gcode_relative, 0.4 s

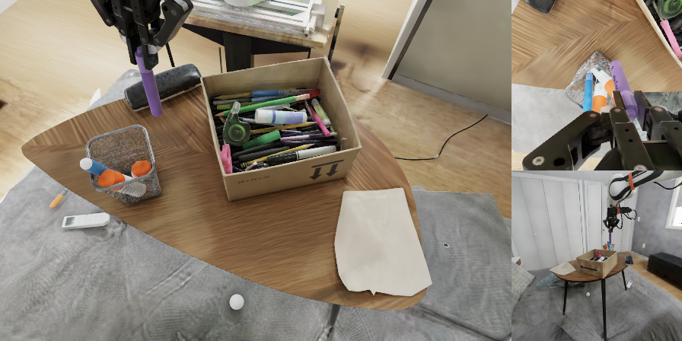R 680 95 245, 23 -7 -97, 15 99 -4, 17. Camera 941 319 552, -42 -12 -90, -28 96 0

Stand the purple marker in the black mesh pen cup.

G91 G1 X14.6 Y-20.5 Z-3.7 A-0.3 B-0.2 C3.8 S0.4
